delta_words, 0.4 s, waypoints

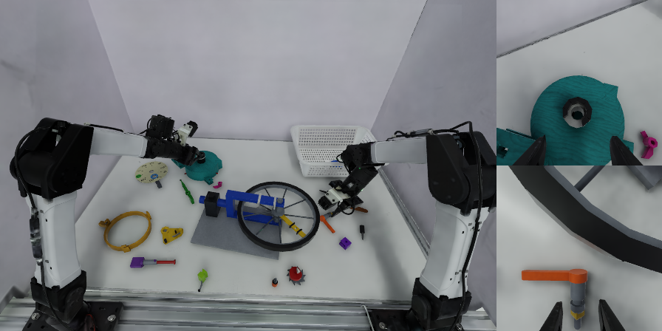R 288 627 496, -40 91 -11, -52 -12 84, 32. L -194 556 694, 41 63 66, 85 0 -53, 50. Camera 666, 2 66 75, 100 -2 0

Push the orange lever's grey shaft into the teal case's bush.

R left 4 down 14 near 4 cw 1 open 1 L right 0 tipaway 0 open 1
